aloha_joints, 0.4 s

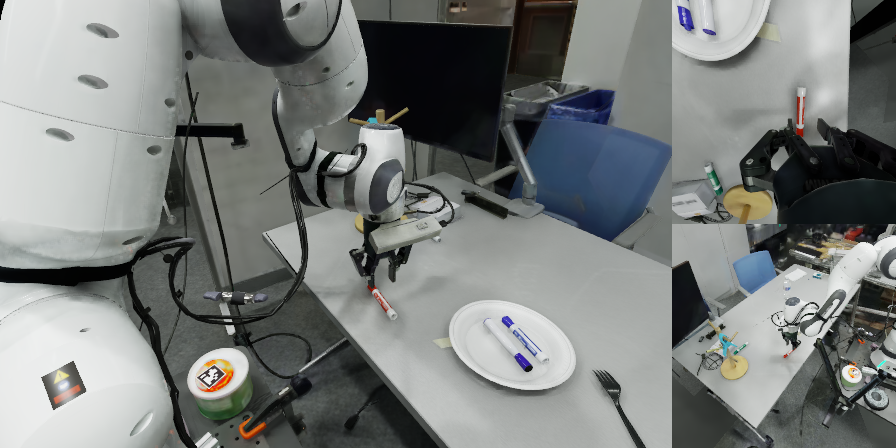R joints 11 26 12 -125 -11 150 -47, 509 227 70, 0 0 -100, -98 19 0, 48. Camera 82 -313 622, 44 74 -51, 84 -54 -6
[0.190, 0.452, 0.218, -2.185, -0.187, 2.625, -0.824, 0.54]

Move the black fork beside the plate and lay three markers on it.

[0.206, 0.516, 0.196, -2.170, -0.208, 2.672, -0.811, 0.54]
